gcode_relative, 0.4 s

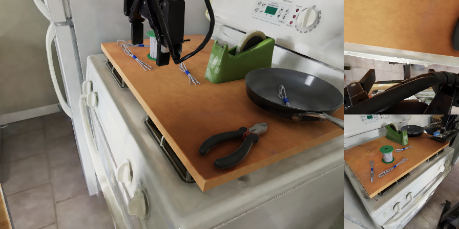R 406 -39 193, 2 9 -100, -12 -99 -9, 89. Camera 175 -368 336, 55 62 -56, 77 -64 5

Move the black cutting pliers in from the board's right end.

G91 G1 X17.9 Y-39.2 Z-16.2 A-1.1 B0.1 C1.0 S88.8
